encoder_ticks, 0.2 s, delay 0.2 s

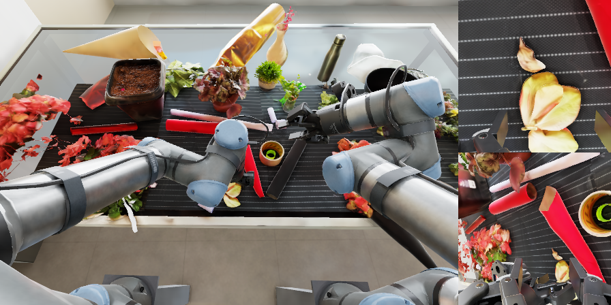R joints -72 -84 -131 -23 124 47, 450 -144 228, 25 67 -70, -24 -66 -71, 49. L joints -112 -99 -127 -45 90 -20, 353 17 34, -1 1 -100, -5 -100 0, 83. Camera 74 9 744, 50 2 -86, 3 -100 -1
1223,1092,559,1787,3459,2585,49,771,922,606,1539,3074,1819,83

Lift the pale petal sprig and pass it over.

1223,1092,559,1787,3459,2585,48,773,895,597,1576,3069,1804,82
